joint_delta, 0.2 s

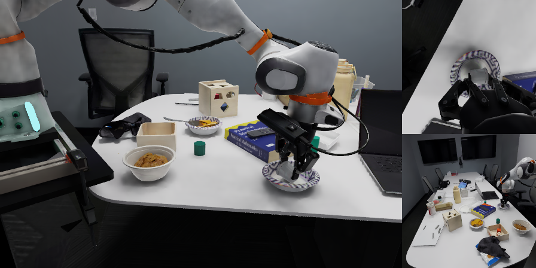R joints -40 70 -3 -61 12 126 -42, 560 -468 39, 0 14 -99, 13 98 14, 47. Camera -61 -921 449, 54 75 -38, 82 -58 0

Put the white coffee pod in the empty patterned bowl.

R498508502506506513497500
